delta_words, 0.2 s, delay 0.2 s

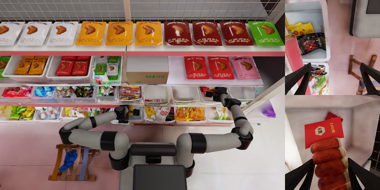R 529 1063 589, -5 75 66, 9 -66 75, 57. L -144 1119 419, 0 100 1, -2 1 -100, 89. Camera 1592, -1 88 47, 100 1 0

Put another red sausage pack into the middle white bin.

R right 5 down 25 away 22 tipnear 9 cw 6 tipleft 9 close 37
